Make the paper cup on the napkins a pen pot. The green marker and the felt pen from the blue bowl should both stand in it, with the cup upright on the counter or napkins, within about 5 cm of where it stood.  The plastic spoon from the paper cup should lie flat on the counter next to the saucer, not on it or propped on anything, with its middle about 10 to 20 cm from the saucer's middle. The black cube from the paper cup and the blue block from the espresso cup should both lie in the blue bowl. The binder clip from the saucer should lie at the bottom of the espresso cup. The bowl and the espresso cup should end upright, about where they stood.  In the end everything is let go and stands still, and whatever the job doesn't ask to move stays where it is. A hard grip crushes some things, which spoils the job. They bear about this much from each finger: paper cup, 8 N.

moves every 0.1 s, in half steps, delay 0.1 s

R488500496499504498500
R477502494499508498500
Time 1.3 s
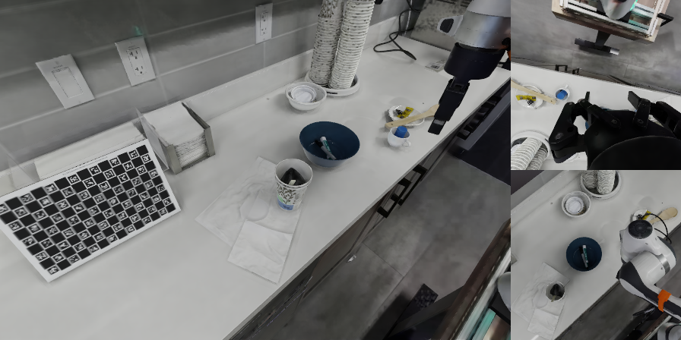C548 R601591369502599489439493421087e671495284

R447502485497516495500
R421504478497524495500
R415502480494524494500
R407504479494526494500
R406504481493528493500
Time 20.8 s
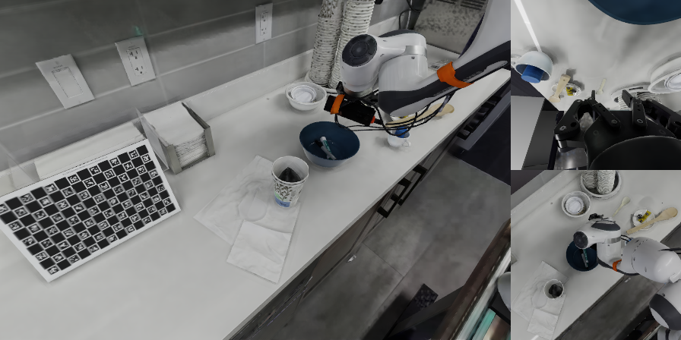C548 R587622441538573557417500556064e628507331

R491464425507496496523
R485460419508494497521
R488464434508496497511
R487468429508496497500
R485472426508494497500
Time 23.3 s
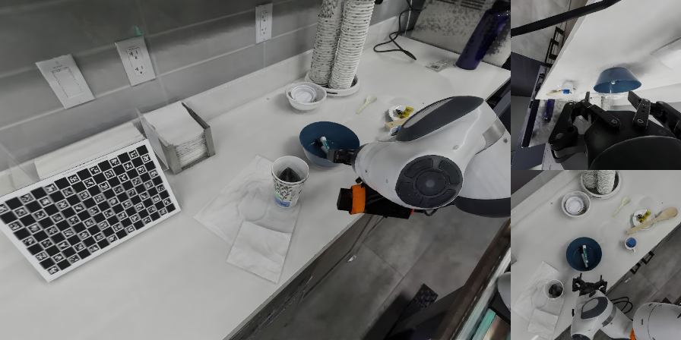C548 R562616370512562577401501514087e641495302

R465490425509490503500
R471490438508492502500
R465494437508492502500
R462496434508490502500
R454500427509490503500
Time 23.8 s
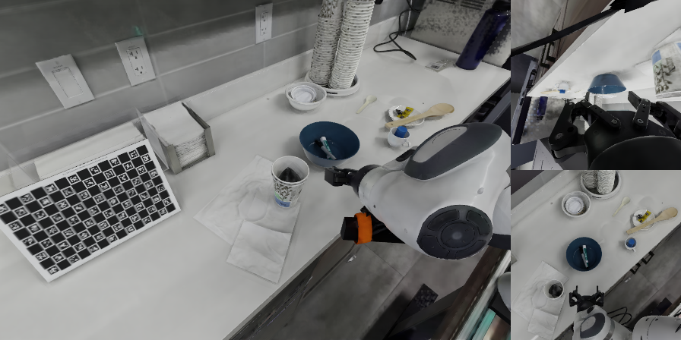C548 R556616357504559580400501505087e641495299

R463502443507494503500
R452514448507492503500
R441524450507490503500
R427532447509488503500
R433528460507492503500
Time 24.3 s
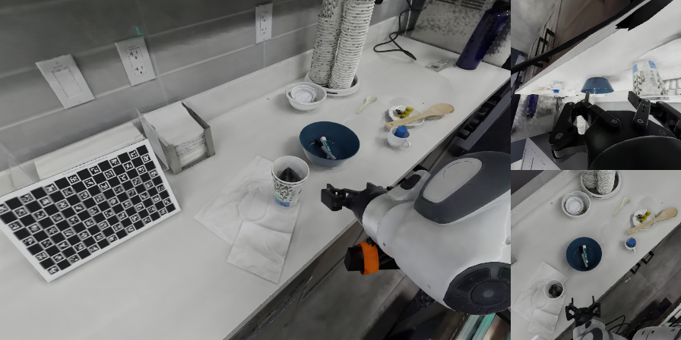C548 R551616346496557582400501494087e639495297

R424536461507492503500
R415540462508490504500
R404544460508488504500
R419540467508492504500
R416546478507494503500
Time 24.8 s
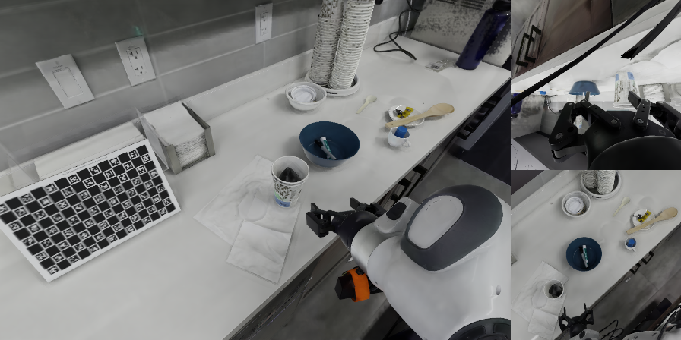C548 R539622337485553583402501482087e628499298

R417548490505494504500
R416548496506494506500
R426546511505498504500
R437542520503502505500
R448536527503504505500
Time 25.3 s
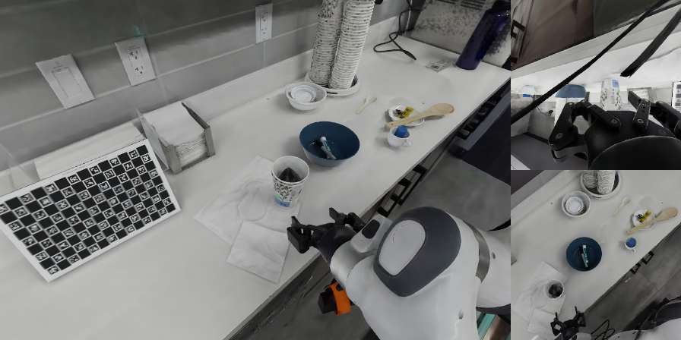C548 R530628335480551583403501475087e619503300

R454528528503506505500
R460524524502506503500
R465520520501506504500
R468520521501504504500
R469520523501504504500
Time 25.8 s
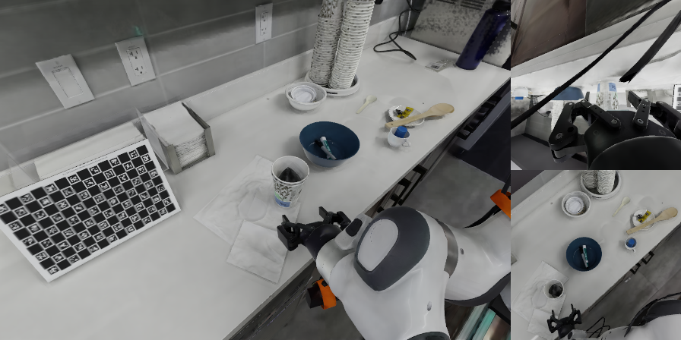C548 R526631338479551584403502475087e614506302

R470520524501504504500
R471520521501506504500
R475520516499506506500
R477518513499506506500
R479516512498506504500
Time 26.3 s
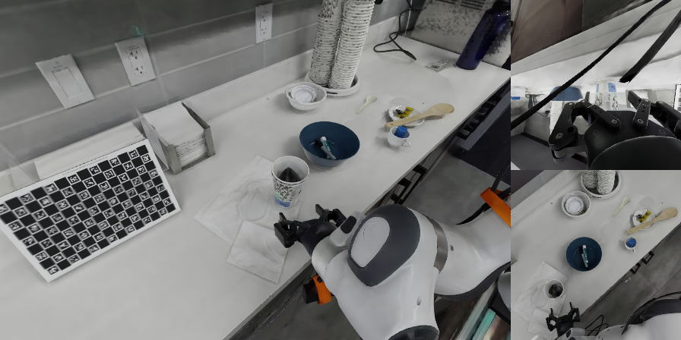C548 R524632340479550584403502475087e613507302

R479514512498506504500
R481514510498506504500
R482514509
R489514505
R494510502
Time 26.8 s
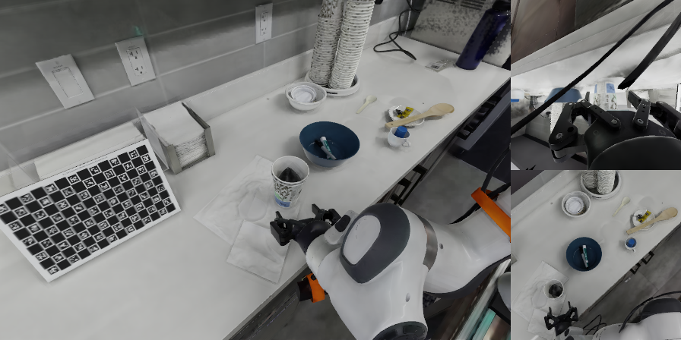C548 R522633342480550584403500477087e611508303

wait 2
R504494499
R504492499
R504492499
R504492499
R504492499
R504492499
R504492499
R504494499
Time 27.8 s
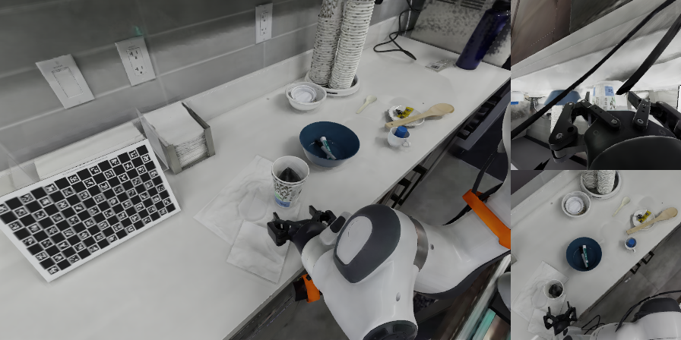C548 R521635342480551584403499477087e609509303

R506496498
R506498498
R506500498
R506500498
R504500499
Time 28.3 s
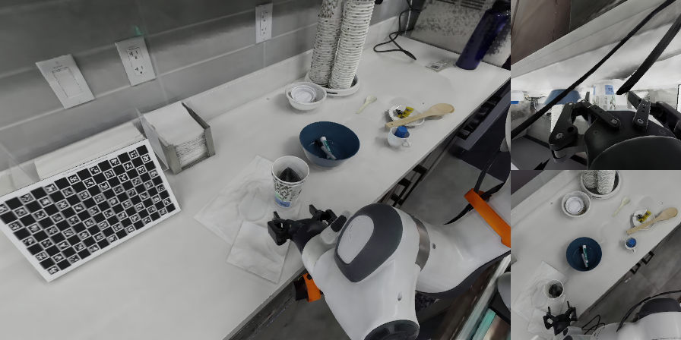C548 R521634342480550584403499477087e610509303

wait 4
R499502506
R498502511
R494506530
R489508548
R484512566
